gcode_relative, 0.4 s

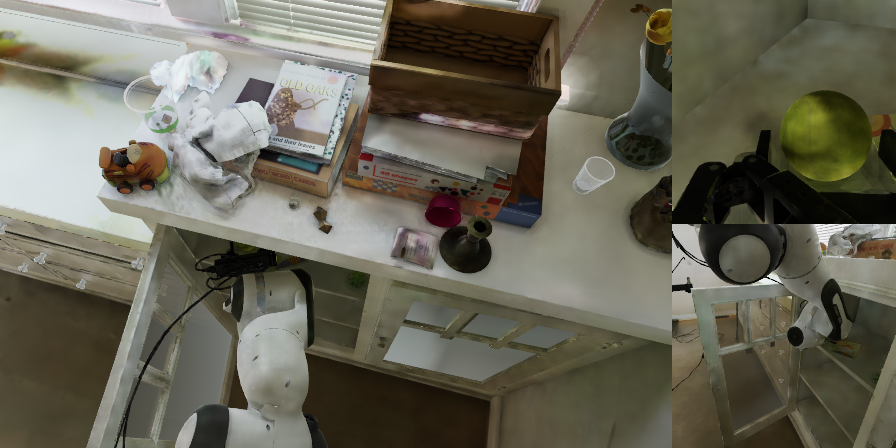R 839 80 25, 90 25 -35, 25 -97 -4, 80. Camera 332 -178 1112, 46 1 -89, 3 -100 0

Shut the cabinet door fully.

G91 G1 X-9.3 Y-3.5 Z7.2 A0.1 B0.1 C-0.1 S79.1
